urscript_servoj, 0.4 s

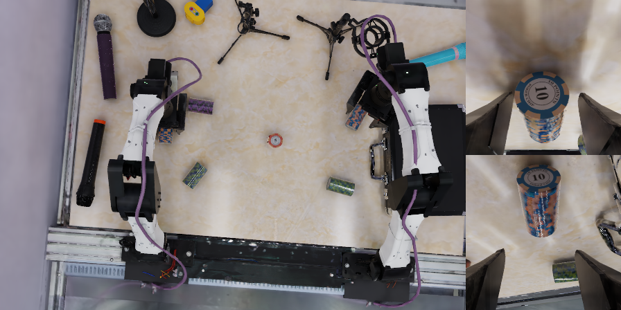R joints 8 135 128 -87 -2 36, 408 -216 82, -9 4 -100, -45 -89 1, 66. L joints 1 121 89 -62 0 -1, 342 311 16, -10 -1 -99, 3 -100 1, 66. Camera 217 116 1281, 5 0 -100, 7 -100 0
servoj([0.1476, 2.3534, 2.2314, -1.5125, -0.0280, 0.6205]) # right
rq_move(67) # right
servoj([0.0156, 2.1177, 1.5504, -1.0879, 0.0064, -0.0138]) # left
rq_move(69) # left

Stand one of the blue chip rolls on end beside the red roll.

rq_move(69) # right
servoj([0.0171, 2.1177, 1.5502, -1.0873, 0.0079, -0.0143]) # left
rq_move(179) # left
